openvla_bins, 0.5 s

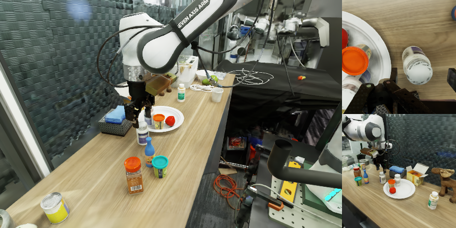R -104 27 673, 0 86 51, -46 46 -76, 69. Camera 470, 0 -85 -52

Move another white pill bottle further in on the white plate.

128 134 132 128 128 128 216
